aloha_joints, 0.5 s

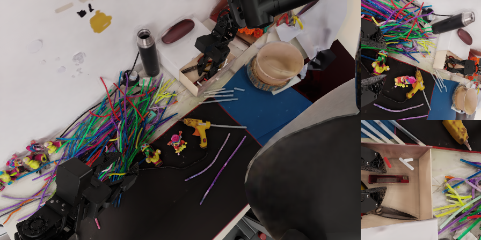R joints -71 -51 101 -96 -31 28 39, 417 -173 16, 0 38 -93, 100 -3 -1, 25. L joints 38 53 35 -136 19 34 -69, 304 261 213, 20 -68 -71, -96 -29 0, 49. Camera 159 195 754, 23 -21 -95, -68 -73 0
[0.662, 0.924, 0.604, -2.373, 0.331, 0.590, -1.202, 0.53, -1.248, -0.897, 1.769, -1.673, -0.541, 0.491, 0.680, 0.28]

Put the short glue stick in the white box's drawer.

[0.662, 0.924, 0.604, -2.373, 0.331, 0.590, -1.202, 0.54, -1.365, -1.026, 1.735, -1.908, -0.597, 0.651, 0.716, 0.28]
